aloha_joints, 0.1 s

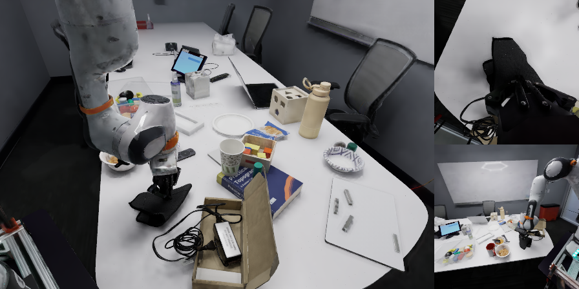R joints 14 33 2 -143 2 176 92, 417 122 38, -1 1 -100, 98 19 -1, 9. Camera 125 -336 634, 61 53 -59, 67 -74 3
[0.253, 0.569, 0.033, -2.495, 0.030, 3.077, 1.611, 0.11]

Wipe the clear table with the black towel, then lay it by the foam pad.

[0.296, 0.648, 0.023, -2.341, 0.020, 3.003, 1.620, 0.00]
